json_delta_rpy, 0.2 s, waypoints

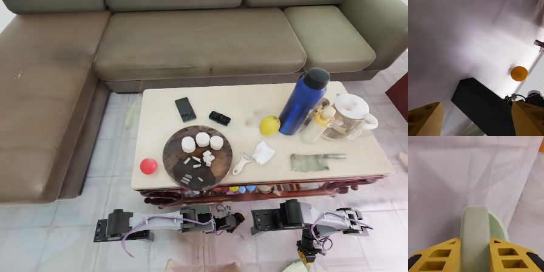R -164 -541 55, -83 12 -54, -55 -14 82, 16. L 47 -217 71, 11 -79 -61, 43 -51 74, 55. Camera -107 -3 1290, 53 -3 -85, -6 -100 0

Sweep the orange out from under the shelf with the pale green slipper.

{"right": {"position": {"x": 2.5, "y": 25.1, "z": -7.1}, "rotation": {"roll": 4.5, "pitch": 1.3, "yaw": 0.9}, "grip": 0.00}, "left": {"position": {"x": -0.1, "y": 0.2, "z": -0.1}, "grip": 0.60}}
